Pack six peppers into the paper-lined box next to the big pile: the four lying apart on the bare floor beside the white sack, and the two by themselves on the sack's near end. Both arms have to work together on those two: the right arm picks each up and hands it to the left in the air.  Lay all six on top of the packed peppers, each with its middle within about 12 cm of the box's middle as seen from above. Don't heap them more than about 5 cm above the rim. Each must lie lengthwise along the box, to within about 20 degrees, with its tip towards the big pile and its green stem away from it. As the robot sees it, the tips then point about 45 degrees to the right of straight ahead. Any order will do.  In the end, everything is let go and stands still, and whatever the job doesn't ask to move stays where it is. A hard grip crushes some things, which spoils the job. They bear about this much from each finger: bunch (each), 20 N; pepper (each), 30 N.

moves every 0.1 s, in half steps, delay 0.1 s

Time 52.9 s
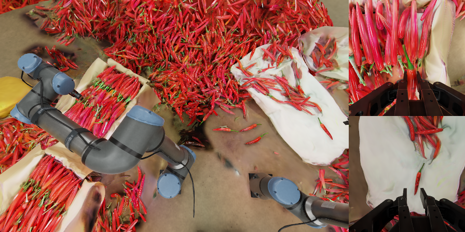C572 R734709307497600505585500553029 L362697341500600500415500552018

R558606478500514500500 L498524499
R539596486500508500500 L498522499
R517570493 L500518500
R509554496 L500516500
R503526499 L501512498
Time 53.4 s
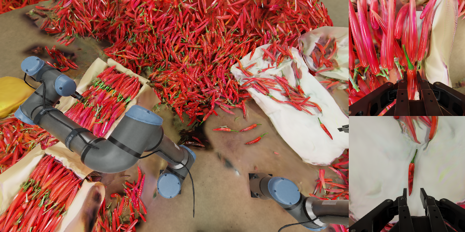C572 R745730303497600505589500545029 L361701341500600500415500552018

R500512500 L501508498
L501506498
L501506498
L500504500
hold
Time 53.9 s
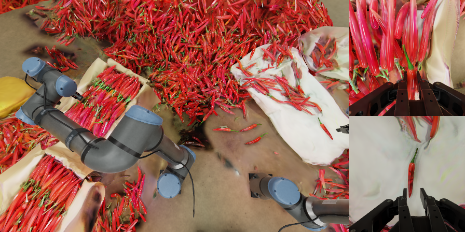C572 R745732303497600505589500545029 L361702341500600500415500552018

hold
hold
hold
L500498500502500501508
L500498500502500501509
L503482499500500500508
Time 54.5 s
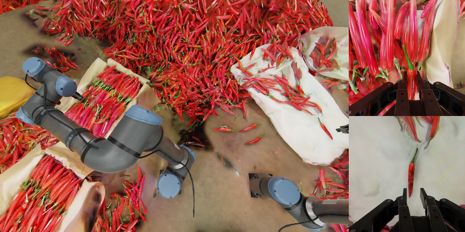C572 R745732303497600505589500545029 L361703341500600500415500552022

L503464499
L514432498
L523412498
L561398495
L589400493
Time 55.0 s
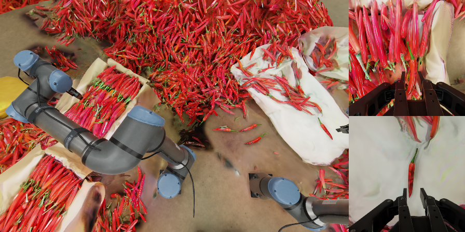C572 R745732303497600505589500545029 L364690340501600500415501552027

L629422489502502501511
L642442489502504501511
L657468487500506500511
L656476489500508500500
L658490488500510500500
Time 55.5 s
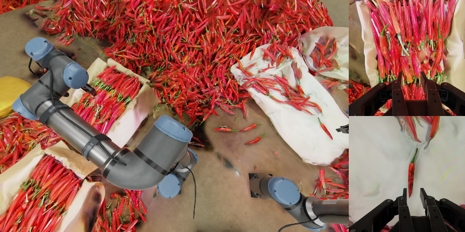C572 R745732303497600505589500545029 L393676338500600500416500555038

L658494488500510500500
L657500490500510500500
L657502490500510500500
L658506488500512500500
L658508488502512501500
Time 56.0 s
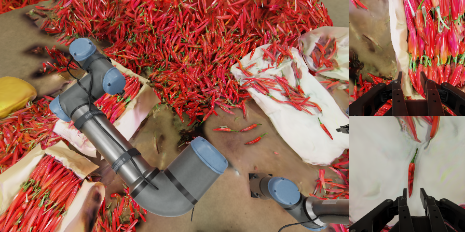C572 R745732303497600505589500545029 L429675335500600500421500561038

L658512488502512501500
L657514490500510500500
L657516490500512500500
L657518487500512500500
L656520485500512500500
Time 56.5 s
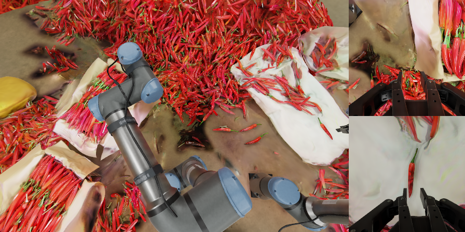C572 R745732303497600505589500545029 L465678333500600500427500569038

L655522487500510500500
L655524487500510500500
L656524485500512500500
L656526485500512500500
L657528483500512500500
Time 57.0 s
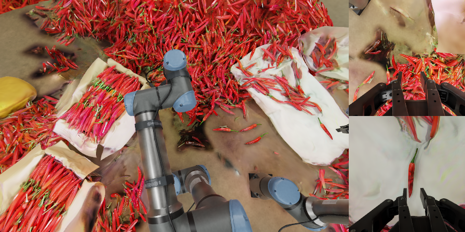C572 R745732303497600505589500545029 L501682330500600500434500575038

L654532484500512500500
L653534481500512500500
L653536481500512500500
L654538479500510500500
L651540480500510500500
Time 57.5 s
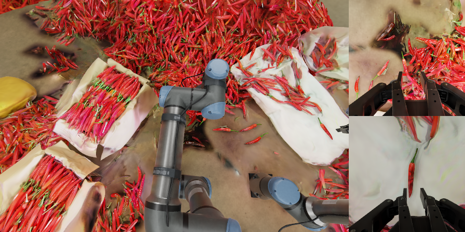C572 R745732303497600505589500545029 L536689326500600500441500581038

L651538480500510500500
L651542480500512500500
L652544478500512500500
L649550479500512500500
L648552478500512500500
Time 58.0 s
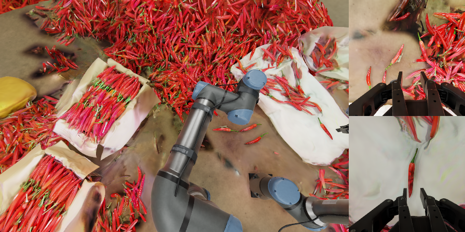C572 R745732303497600505589500545029 L570699321500600500449500586038

L646558478500512500500
L644562477501510498500
L640572477501508498500
L635578477500508500500
L625594478500506500500
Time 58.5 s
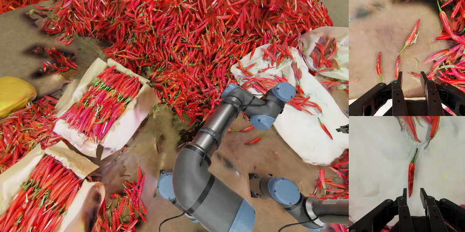C572 R745732303497600505589500545029 L603713316500600500456500590038

L615604480500506500500
L584622484
L562630489
L528622494
L511608496
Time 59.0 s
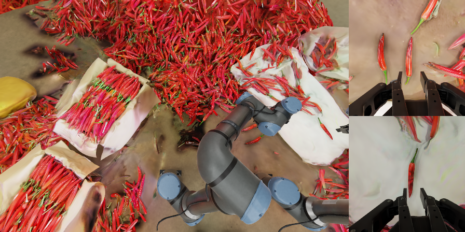C572 R745732303497600505589500545029 L624738313500600500459500591038

L499578497
L499560497
L501528498
L499514497
hold
